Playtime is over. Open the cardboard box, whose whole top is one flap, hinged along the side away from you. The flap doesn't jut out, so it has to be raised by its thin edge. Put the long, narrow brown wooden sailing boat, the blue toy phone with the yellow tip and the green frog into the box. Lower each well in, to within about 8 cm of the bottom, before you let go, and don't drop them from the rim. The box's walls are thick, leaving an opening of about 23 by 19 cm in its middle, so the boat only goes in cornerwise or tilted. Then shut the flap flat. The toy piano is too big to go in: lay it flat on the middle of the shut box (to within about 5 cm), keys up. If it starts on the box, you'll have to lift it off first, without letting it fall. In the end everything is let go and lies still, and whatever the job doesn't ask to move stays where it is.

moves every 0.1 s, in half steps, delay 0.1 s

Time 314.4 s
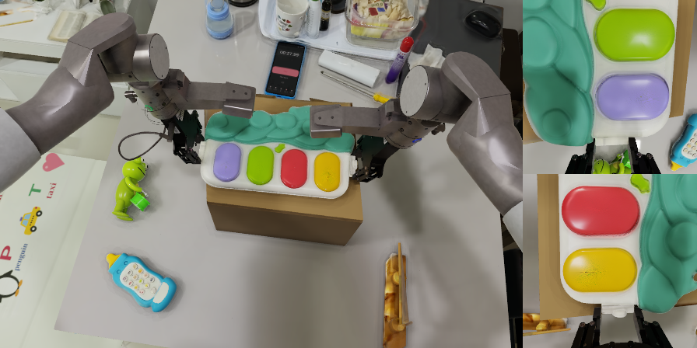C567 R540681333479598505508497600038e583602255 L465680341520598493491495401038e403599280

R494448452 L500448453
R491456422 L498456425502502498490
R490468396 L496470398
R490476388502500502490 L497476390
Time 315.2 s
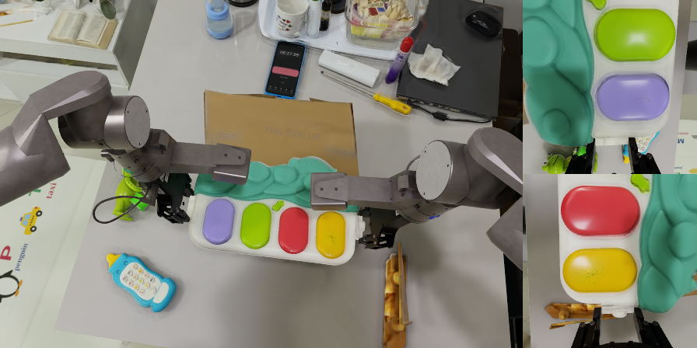C567 R538671298480598504510498599038e599598231 L464671308520598492490494401038e386593265

R488518390503500503490 L495518395502504498490
R490540396 L497540402
R490572418500502502490 L497572423500504498490e474528493
R492594442 L499594447e486532511
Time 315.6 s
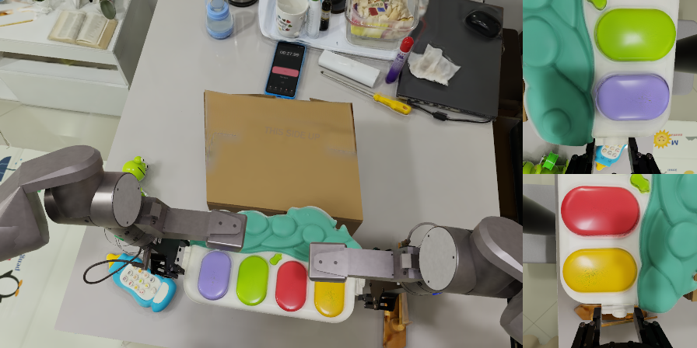C567 R537677277480598506511496599038e607605218 L462677288520598493488496401038e378596259

R494608464 L499608469498504498490
R495614479e514562515 L500614482496504499490
R495618487497500503490e510564527 L500618490
R493622485495502503490 L500620490
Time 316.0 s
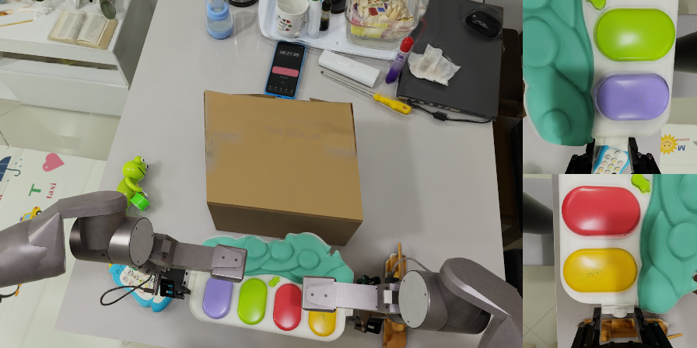C567 R536698272480598508512495599038e610614219 L462698284520598494487497401038e377604264

R495610487 L500608492496502501490
R498598490 L501596494e508566535
R499574494e501544516 L501574496e499562523
R501558494e502542508 L501558494
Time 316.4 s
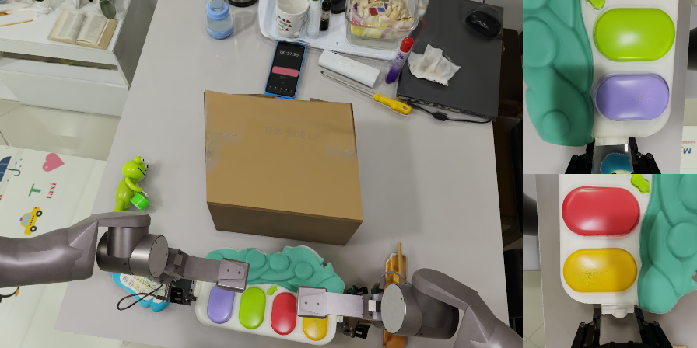C567 R536718271480598506513496599038e610622224 L462718284519598493485496401038e380613272

R501540496 L498538498
R503530497 L496528501
R504516501 L497516503
R502508502 L497506503e493514497
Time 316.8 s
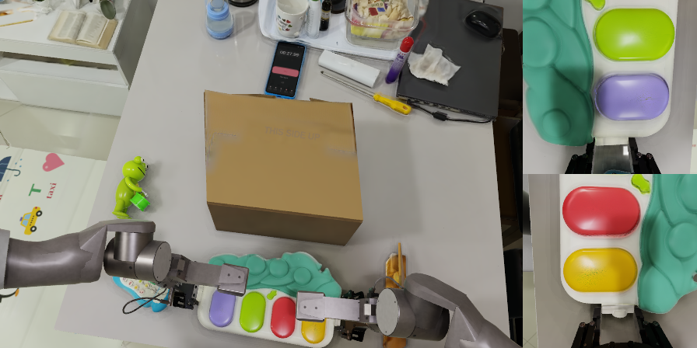C567 R536725270479598505513497599038e610627225 L462725283520598492485495401038e380619274

R503502503 L495502505e491510496
R503500503 L497500505
R505500503 L497500505
R505500503 L497500505
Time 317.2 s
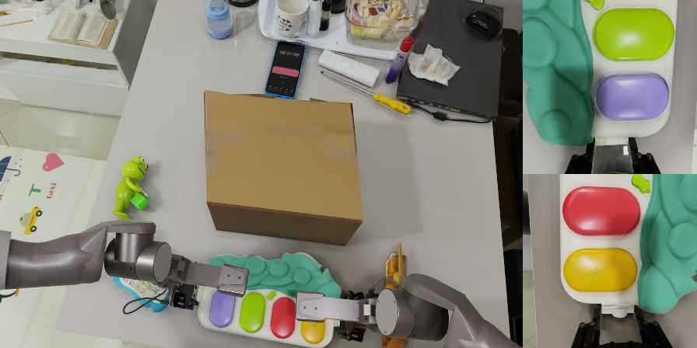C567 R536726270479598505513497599038e610627226 L462726283520598492485495401038e380620274

R503500503 L497500505
L497500505
L497500503
L497500503
R522494499502502500533 L477492507500500498533
R541488499502504502533 L456484514502500498533
R541468528507510521529 L449460540506488480528
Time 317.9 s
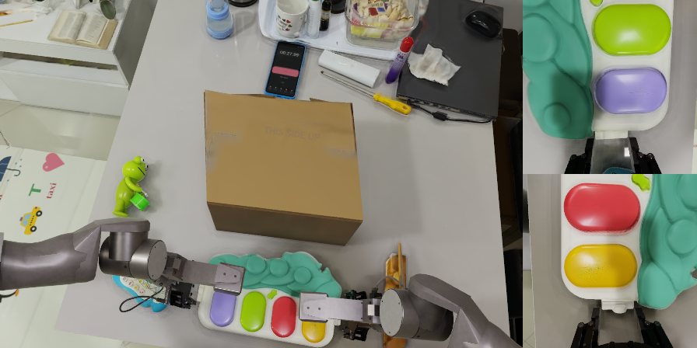C567 R539725270479598506513496599051e611628222 L459725284521597492485495401050e376621270

R525450556512514538510 L462436560508480463510e396538371
R532442581518520545500e508532406 L457420583512472452500e401564348
R529438586519520549500e503528430 L456414589513468446500
R533440585517522551500 L453412594513468446500
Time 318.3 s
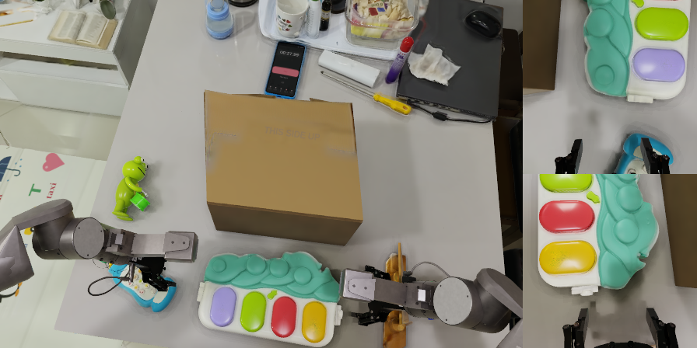C567 R543715282455587518522492597070e614631206 L451712296546589502498504400069e360626248

R534442583517520551500 L453410596513470448500
R534442583517520550500 L463418592513470448500
R534442583517520550500 L474426588515470448500
R530444583517520550500 L497440579513470448500
